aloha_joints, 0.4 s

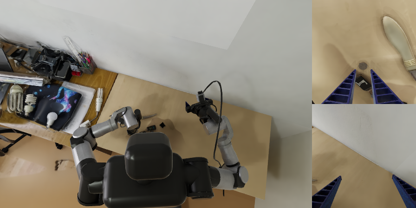R joints 1 -48 -12 -128 -50 60 -84, 440 -312 197, 79 22 -58, 27 -96 0, 103. L joints -53 36 -57 -102 57 91 -42, 305 76 25, -1 0 -100, 88 -47 -1, 32. Camera 14 -45 1299, 35 -2 -94, -6 -100 0
[-0.919, 0.627, -0.992, -1.786, 0.991, 1.592, -0.731, 0.31, 0.016, -0.845, -0.211, -2.228, -0.874, 1.045, -1.475, 1.00]

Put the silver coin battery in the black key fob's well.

[-0.927, 0.626, -1.022, -1.758, 0.989, 1.558, -0.727, 0.31, 0.016, -0.845, -0.211, -2.228, -0.874, 1.045, -1.475, 1.00]
